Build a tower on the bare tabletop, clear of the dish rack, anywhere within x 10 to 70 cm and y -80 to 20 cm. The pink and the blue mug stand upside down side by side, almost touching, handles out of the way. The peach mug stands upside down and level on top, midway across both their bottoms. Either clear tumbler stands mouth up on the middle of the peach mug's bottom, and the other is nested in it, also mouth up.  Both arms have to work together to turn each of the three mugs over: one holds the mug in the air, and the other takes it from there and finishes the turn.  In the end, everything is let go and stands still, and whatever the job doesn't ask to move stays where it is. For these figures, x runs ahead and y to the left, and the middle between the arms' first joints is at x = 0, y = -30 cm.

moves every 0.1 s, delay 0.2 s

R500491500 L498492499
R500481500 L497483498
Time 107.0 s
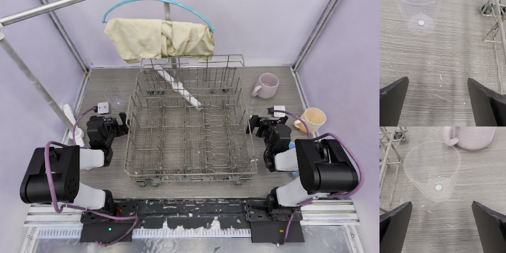C561 R574699371497525597600507502089 L420701370499535594599488506089

R500467501 L494470498
R500455504 L492456501503502500500
R502452508499498500460 L488448502503505500500
R505456509496496501460 L487447501502508499500
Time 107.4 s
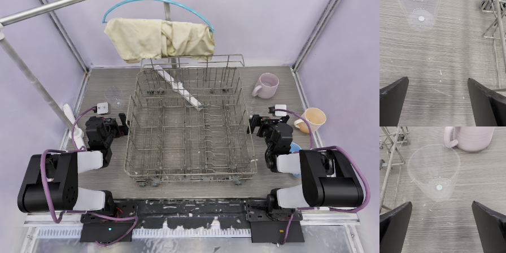C561 R574691370497523597600506502089 L419697368499537593599487506089

R512471516488495501467 L492450496500510501500
R516482523482493500493 L498454492499512502500
R517495530478494500500 L505455489498512505500
R515503532476495499500 L508454488498511507500
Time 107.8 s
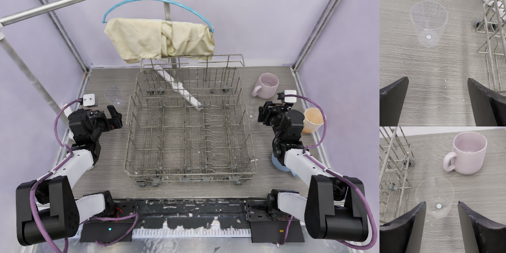C561 R577677375496523597600507502047 L415684368502534594599486503089

R514510532475497499500 L509452487499510508500
R515510532476499498500 L508452486499510508500
R518508533478501498500 L509452484499511506500
R520507532480502497500 L509453484499512505500
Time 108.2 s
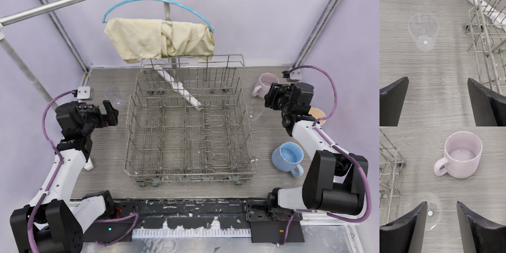C561 R583676387494543590600508503045 L416671365508535593599491495089

R523506532481504497500 L508453483499512505500
R524506532482505497500 L509453483500511505500
R526505532484506497500 L508466486500509504500
R526505531485506497500 L506478490501506503500
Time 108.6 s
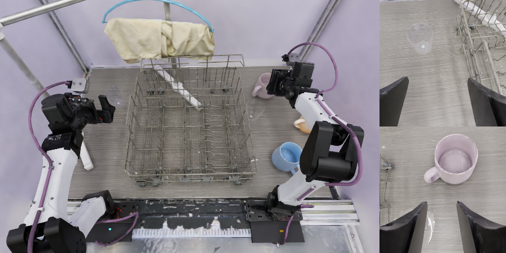C561 R588678400496559581600507501045 L418659362515537592599495486089

R527507530486507497500 L503488493501504502500
R527509530486507497500 L501490496501503501500
R520507517489505497500 L500487498503502501500
R518509513490505496500 L500486499504502501500
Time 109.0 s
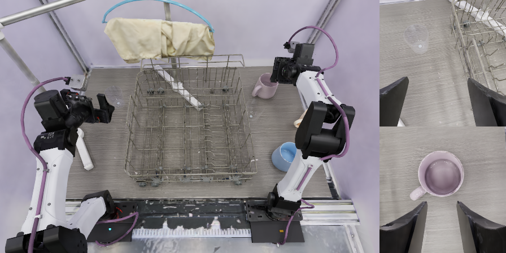C561 R596679415502569572600504494045 L419655359519539590598496481089

R516510509491505495500 L500485500504502502500
R517506516493505494500 L500486501504501502500
R513505512495504495500 L500490501503501501500
R511506507495503495500 L500496500
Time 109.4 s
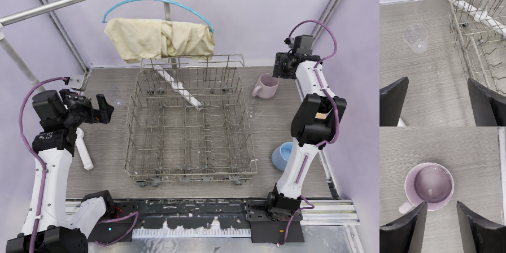C561 R600682420506574567599501489045 L419653359520538590598497480089

R509505505496503495500
R509502508497502494500
R508502509498502494500
R507502507498502494500
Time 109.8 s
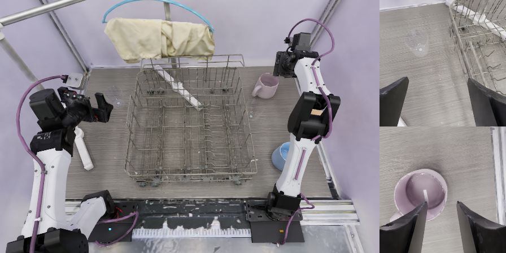C561 R603686423512577563599497486045 L419651359521536591598498479089

R506502506498501495500
R504501507498501495500
R503500508498500495500
R502499506499500496500
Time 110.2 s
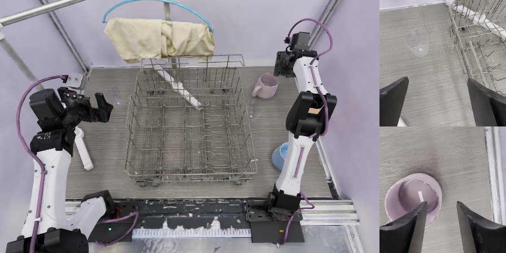C561 R606687425515577562598493484045 L419651359521536591598498479089

R499499503499500497500
R497498500
R497497501
R497496501
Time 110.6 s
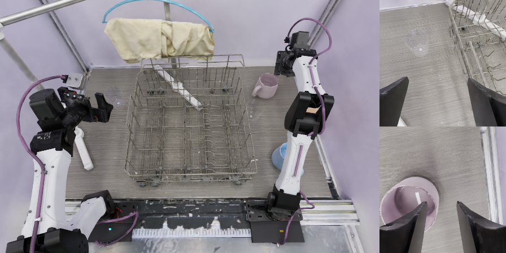C561 R607688426517578561598491483045 L419651359521536591598498479089

R496496501
R496496502
R497496502
R499497502
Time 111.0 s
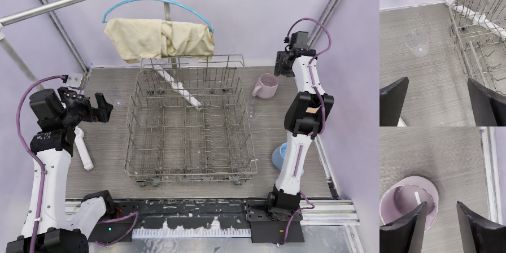C561 R607688426518578560598490483045 L419651359521536591598498479089

hold
R502502500
R502502500
R502502500
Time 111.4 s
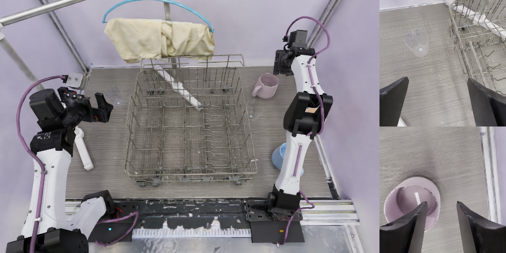C561 R606687427518577561598489484045 L419651359521536591598498479089

hold
hold
R502499500
hold
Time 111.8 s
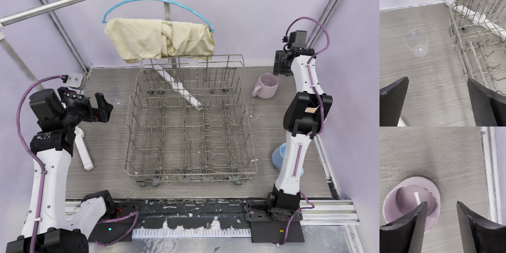C561 R606688427518578560598489484045 L419651359521536591598498479089

hold
R501507499498500500500
R500516498497500501500
R500526497495500501500
R500534497493500501500
R499530497494500501500
R500531497494500501500
R500524497495500501500
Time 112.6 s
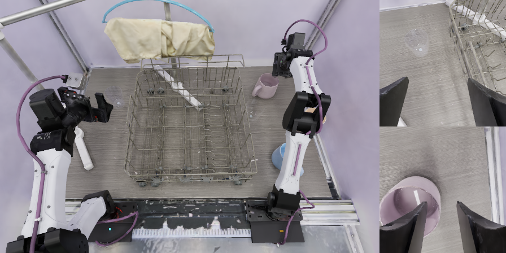C561 R606694427518580557598489484045 L419651359521536591598498479089

R500519497496500501500
R500517498497500501500
R500515498
R500513499498500501500
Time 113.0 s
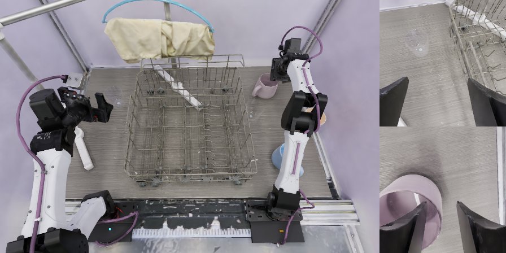C561 R606700426517582554598489485045 L419651359521536591598498479089

R499513499
R499515499497500501500
R499515499
R500512499
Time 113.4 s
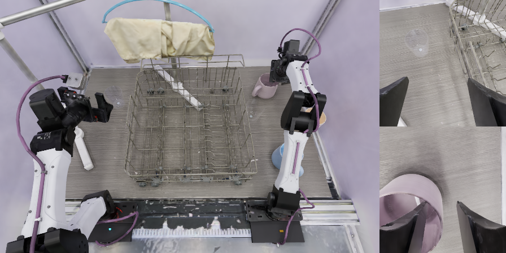C561 R606703426517584552598489485045 L419651359521536591598498479089

R500507499
R500503499
R499502499
R499502499
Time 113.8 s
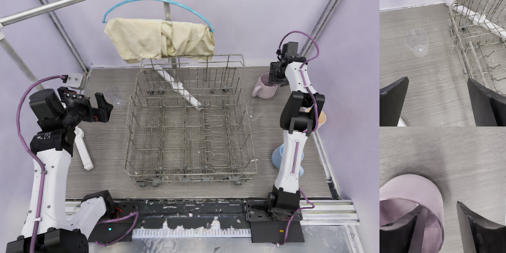C561 R606706426517584551598490485045 L419651359521536591598498479089

R499502499
R500502499
R499502499
R499502499
R499502500
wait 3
R499499501500500500460
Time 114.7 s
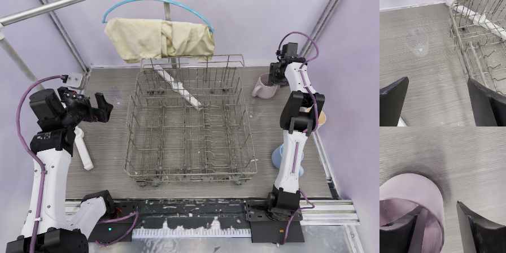C561 R606707425517585550598490485045 L419651359521536591598498479089

R499499500500500500460
R500499500500500500469
R501499500500500500491
R500500500500500500491
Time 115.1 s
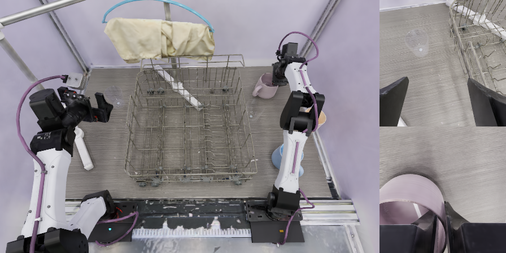C561 R606706425517585551598489485010 L419651359521536591598498479089

R499499500500500500491
R500490500501500500491
R500481500503500500491
R499468497505499500491
R496456495507499501491
R493445486509498504491
R489434482512497506491
R487425481516498509491
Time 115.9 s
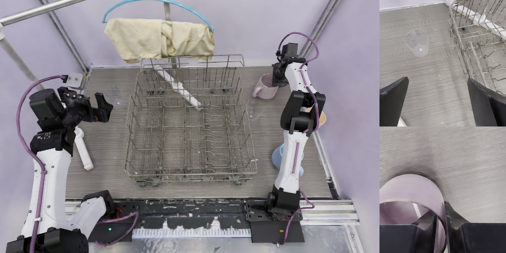C561 R605706423516585549598489486010 L419651359521536591598498479089

R492427495518499507491
R492425499521501508491
R489431497521502509491
R484437486519502512491
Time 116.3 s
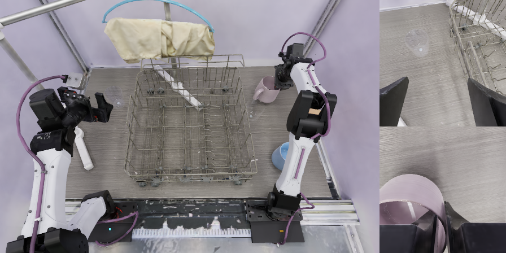C561 R602697414510586550599496488010 L419651359521536591598498479089

R480435482520503513491
R478430485522503514491
R476428487524504514491
R473429489525503514491
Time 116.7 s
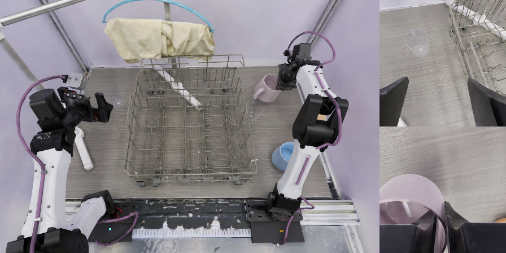C561 R597688405503583556599507484010 L419651359521536591598498479089

R471433489525503514491 L506498500498502495477
R468437489525502514491 L513496500496503491477
R465439490525502514491 L521493500494506484484
R462440491525501513491 L530487498493508479500
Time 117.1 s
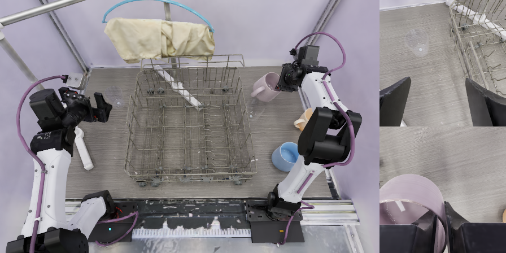C561 R592678398499576565597517482010 L419652359521537591598497479075

R456440494526499513491 L537479497493511475500
R453440495527498513491 L540475496493512473500
R452441496528497513491 L542475495493512472500
R453441496528497512491 L544477494492513471500
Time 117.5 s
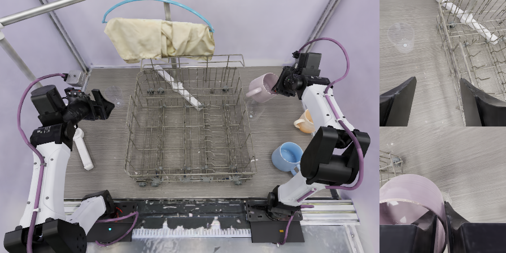C561 R584671390495568573594528481010 L424652360530539587595479477066

R453441497529496512491 L545477493491514471500
R452441498530496512491 L545475493491514471500
R453442498530496512491 L544472493492514471500
R453441499530496512491 L544471493492514471500
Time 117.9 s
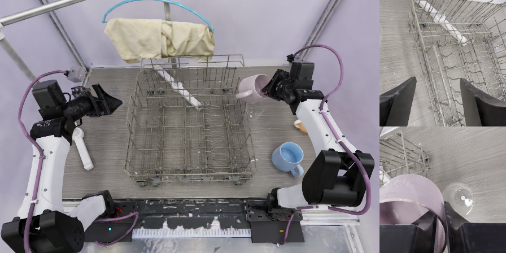C561 R569664384486555582592539489010 L434649360548537580583450473066

R454440500531497513491 L543468494494514471500
R455439501532497513491 L542467494494514472500
R455438501532497514491 L542468494493515472500
R456436501532497514491 L541471493492515472500
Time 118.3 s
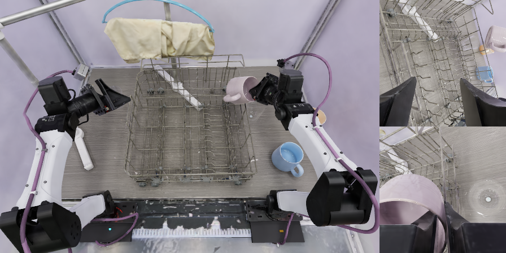C561 R555660380478542588589546501010 L445645359563529572564428473066

R456434500533497515491 L540474492490515472500
R456433499533497516491 L538476491489515473500
R456431498533497518491 L538477491488516474500
R457429497533497519491 L537476491488516474500
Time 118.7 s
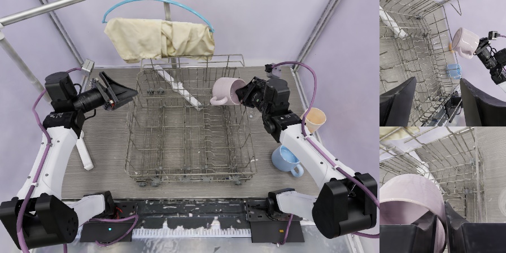C561 R543658378471530591586550512010 L453639359574518565544414474066

R472432500529499517491 L527481491491513481500
R472434499528499518491 L526481490491513482500
R470437499527499518491 L527478490490513482500
R462440496527498520491 L532478490488515480500
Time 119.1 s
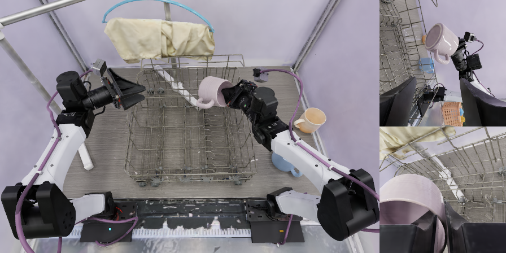C561 R529651376463512592581553526010 L462635359583507555520404482066

R456442492527496520491 L534480490486516479500
R471444493524498519491 L524484491490512484500
R478440494524500520491 L514486491494508490500
R483438494523501520491 L507488492498505495500
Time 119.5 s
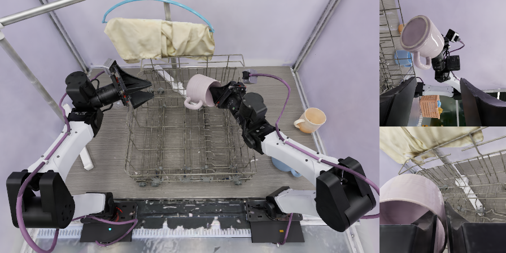C561 R517649375458501591576554535010 L469631358589498546502400491066

R482439493523501520491 L505490492500504498500
R485444492520499518491 L505494493500504499500
R489445492519500517491 L505495494500503499500
R493444493519501517491 L505495494
